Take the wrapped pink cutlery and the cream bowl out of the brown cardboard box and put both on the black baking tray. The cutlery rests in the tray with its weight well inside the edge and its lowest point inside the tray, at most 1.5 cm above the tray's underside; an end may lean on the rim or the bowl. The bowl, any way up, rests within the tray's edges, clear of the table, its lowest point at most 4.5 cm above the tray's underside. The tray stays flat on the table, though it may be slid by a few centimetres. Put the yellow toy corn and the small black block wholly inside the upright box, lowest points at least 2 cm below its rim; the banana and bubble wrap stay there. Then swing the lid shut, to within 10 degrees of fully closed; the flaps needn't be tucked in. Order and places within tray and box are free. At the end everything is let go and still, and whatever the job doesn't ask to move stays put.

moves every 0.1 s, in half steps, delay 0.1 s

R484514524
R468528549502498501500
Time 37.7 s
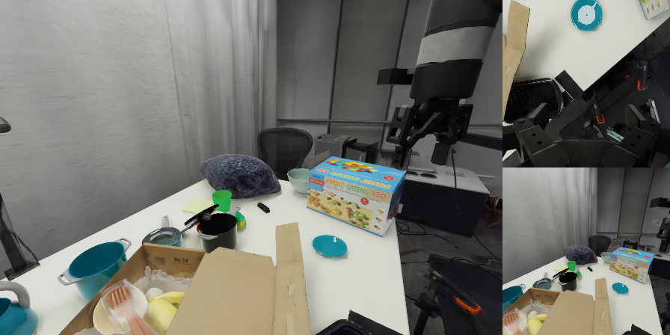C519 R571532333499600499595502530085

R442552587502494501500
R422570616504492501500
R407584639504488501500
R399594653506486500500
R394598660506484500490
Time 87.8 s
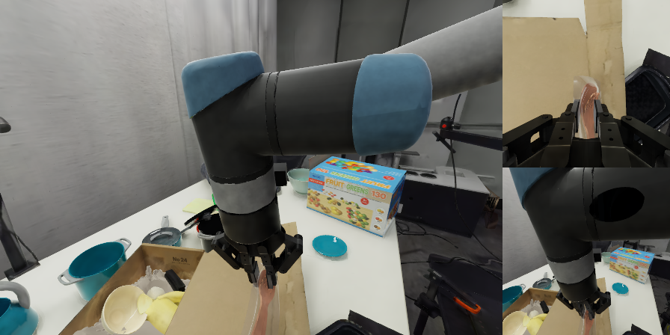C519 R505569310516598512596487473016

R723524470471618466490
R716544478471606472490
R710562485472594477490
R693582490474582484490
R680594494476572489490
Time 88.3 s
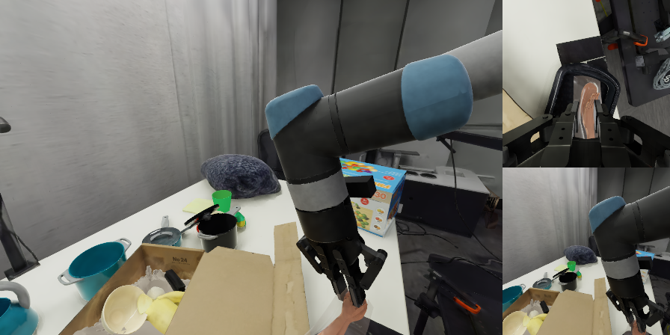C519 R535573307532594486565468432016

R643594490480562492490
R609588485481554494490
R569564486487538496490
R539542489490526497490
R521522492496514499490
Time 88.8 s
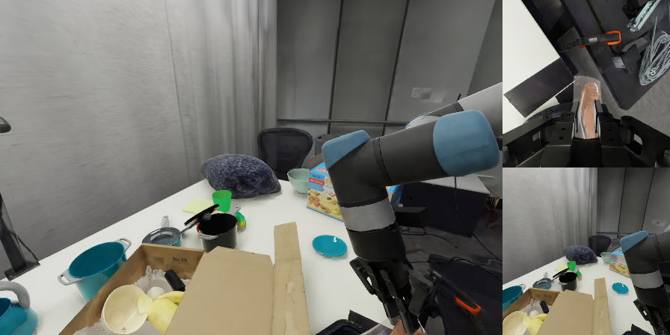C519 R558588305528589464536455418016

R510510495498508499490
R505504497
hold
hold
hold
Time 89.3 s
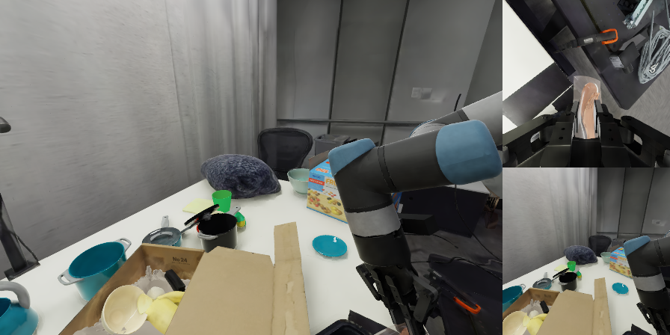C519 R560590305527588461532454417016

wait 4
R474506482501504498490
R450512466499510496490
R417520450500516494490
R392526437500520492490
R395528439500518494490
R407528440500516494490
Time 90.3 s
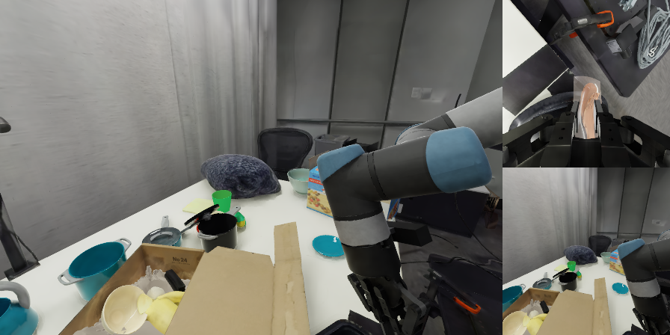C519 R554591301526588460527454416016

R438538450499510496490
R465546458501506498490
R485554466
R499560470
R505548478
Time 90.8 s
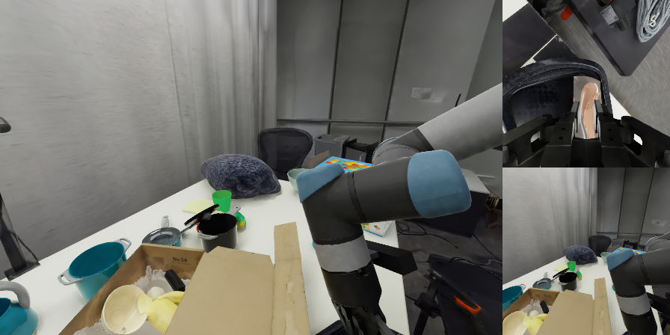C519 R543597292525587458520453414016

R505534485
R505522491499500498518
R504512495499500498518
R501508496499500498518
R501506496498500499518
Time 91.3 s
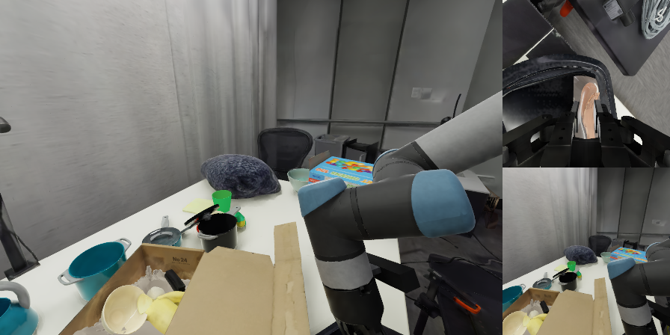C519 R544602291525587459520453414020

R501504496500500500510
hold
hold
hold
hold
